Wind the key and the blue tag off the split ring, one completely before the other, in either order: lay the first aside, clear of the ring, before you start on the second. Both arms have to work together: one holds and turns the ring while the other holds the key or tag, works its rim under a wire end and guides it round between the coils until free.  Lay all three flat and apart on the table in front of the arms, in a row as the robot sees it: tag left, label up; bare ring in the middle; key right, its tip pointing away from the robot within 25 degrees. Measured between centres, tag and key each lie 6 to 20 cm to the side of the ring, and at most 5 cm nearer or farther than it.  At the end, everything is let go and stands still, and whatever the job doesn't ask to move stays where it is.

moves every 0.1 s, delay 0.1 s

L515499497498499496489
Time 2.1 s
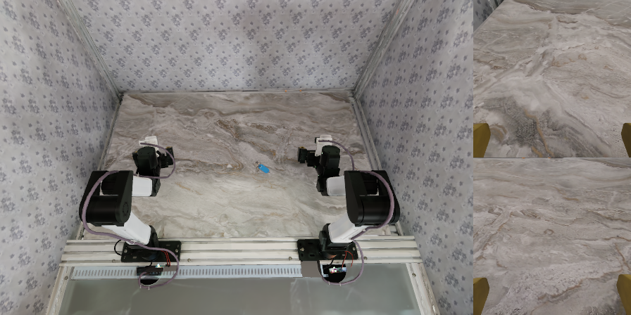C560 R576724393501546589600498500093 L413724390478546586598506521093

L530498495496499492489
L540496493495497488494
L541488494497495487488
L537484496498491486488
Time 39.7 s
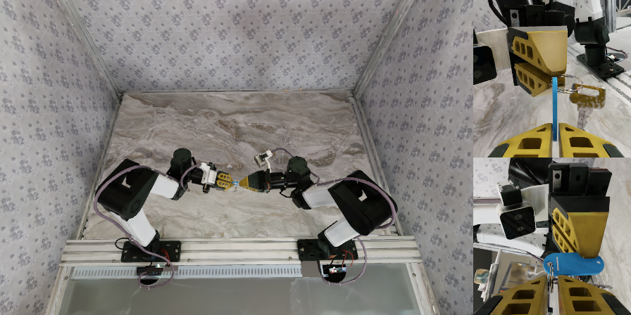C560 R500697340400502493500598522005 L495705344598507481480520404002

R500484514484522511495 L494486502489487495499
R501486517482523511495 L495488504489483497499
R502487518481524511495 L496488505490480498499
R503485519482523511495 L497485506491477499499
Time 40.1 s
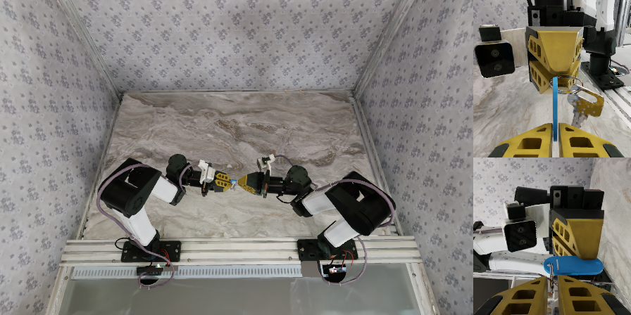C560 R499697342401498510499600504005 L494705344599505489489502401002

R503483519482523511495 L497483507492475499499
R504484519482521509495 L498484508492473500499
R504489519481518507495 L498488507492473501499
R503493518482513504495 L499493505492473502499
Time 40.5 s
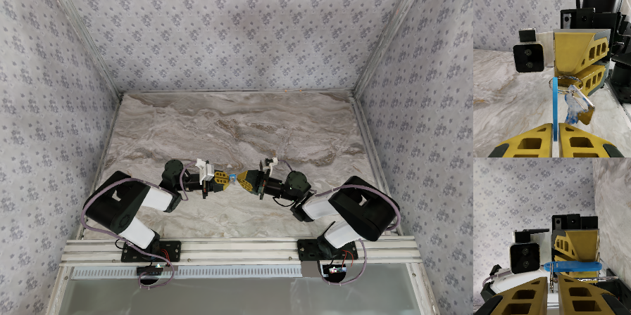C560 R498695345404495528492599489005 L493703346599508511512491401002

R502496517482510502495 L499496505493472502499
R500496516484505500495 L498497504495472501499
R499493515486501499495 L498494503497472499499
R498490513489497499495 L498492502499473497499
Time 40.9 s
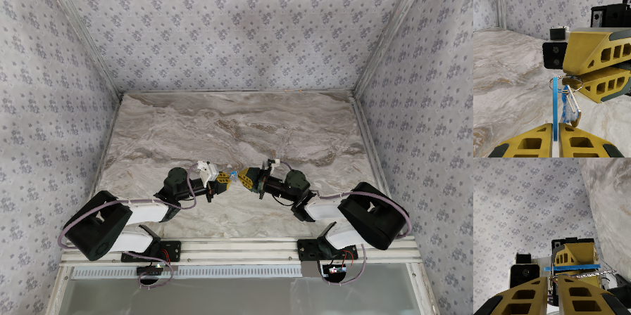C560 R499696349406502535492596473005 L493704348592517537539482410002

R497488510491493499495 L498490501500474495499
R496486507493488499495 L499489499500475493499
R496483506495485499495 L500485498501476491499
R496481504497482499495 L500483497502476489499
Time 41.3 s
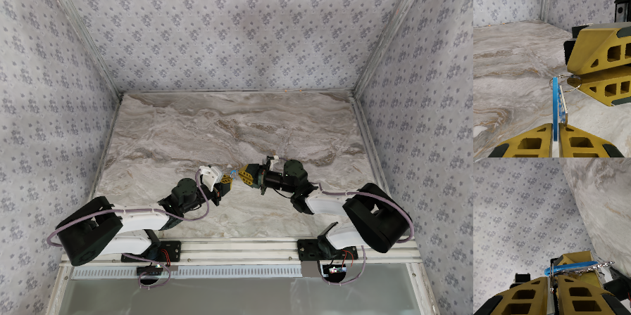C560 R499698352405512528500592461005 L493706349577522560564481426002

R495480504500480498495 L501483497502476487499
R496481506502480498495 L503484499502475487499
R496480506504479499495 L504482501503475486499
R497478505507485502495 L504482501504482486499
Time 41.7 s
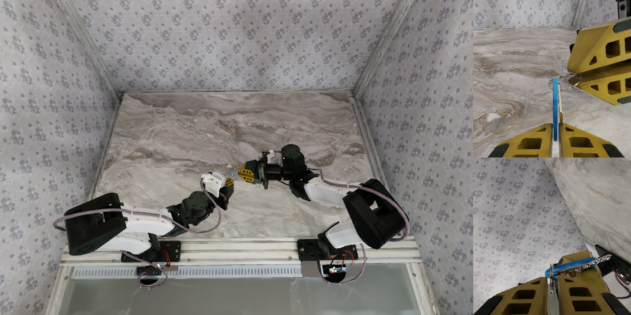C560 R499698352402521508515587453005 L494707348559521578581480444002

R497478503508491504495 L503484499505490487499
R497480502509495505495 L502485497505496488499
R497479502509496505495 L502484497504499489499
R496478503508497505495 L502483498504500490499
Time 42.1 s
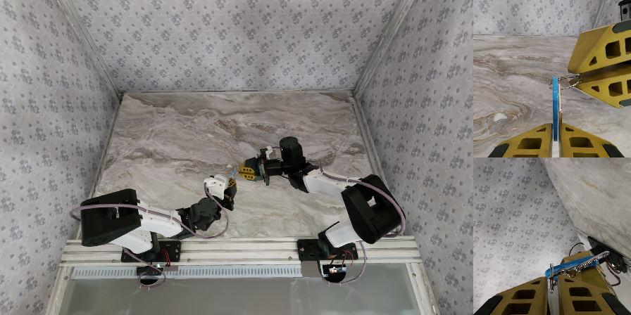C560 R499698353403523500520586453005 L495707349550517585586479454002

R496479503508497505495 L502484498503501490499
R497482502507497505495 L503486497503502491499
R498485502506498504495 L503489496502502493499
R498488502505499504495 L503492496502503494499
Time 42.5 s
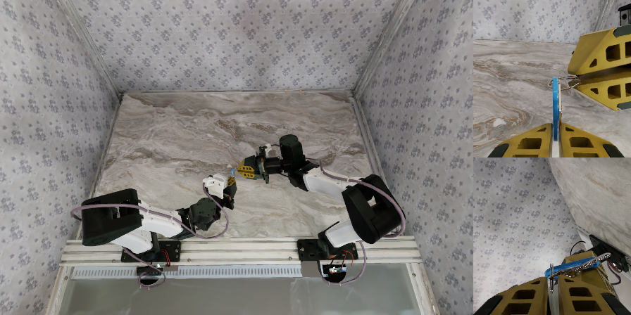C560 R498696353402521499519588456006 L494704349549513586586477455002

R499490502505500503495 L502495496501502496499
R499493501504500502495 L502497496501502497499
R499495501 L501500496
R500497502 L501501496
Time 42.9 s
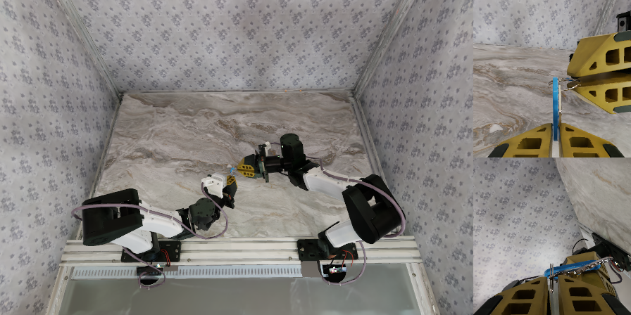C560 R498694353402519497518589459006 L495702349549510587585474455002

R500498502 L501502497
R500499503 L501503498
R500499503 L501503498
R500499503 L501503498
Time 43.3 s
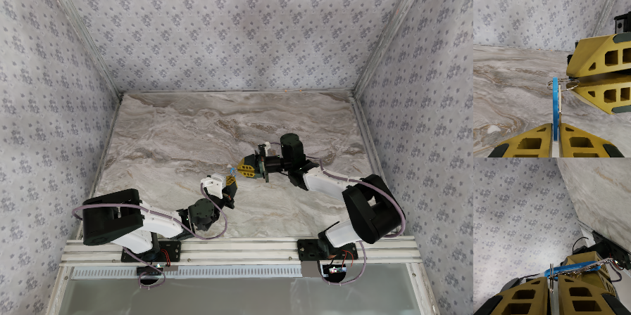C560 R498693353402518497518590459006 L495701349549509586585473454002

R500499503 L501503499
R500499503 L501503499
R500499503 L501503499
R500499503 L501503499
R500499503 L501503499
R500499503 L501503499
R500499502 L500503499
R500499502 L499504500
R501501502 L497503502
